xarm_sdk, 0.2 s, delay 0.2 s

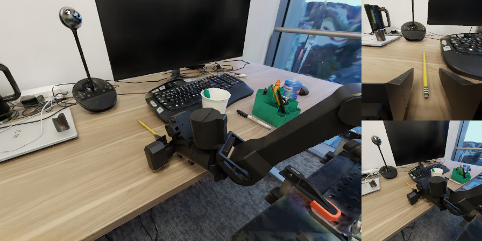R 619 299 30, 96 20 -18, 21 -98 2, 43. Camera 244 450 329, 74 -41 -54, -49 -87 -2
arm.set_servo_cartesian([618.7, 298.6, 30.3, 173.0, -79.4, 18.7])
arm.set_gripper_position(422)

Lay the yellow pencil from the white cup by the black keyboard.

arm.set_servo_cartesian([615.8, 297.8, 54.0, 173.0, -79.4, 18.7])
arm.set_gripper_position(762)
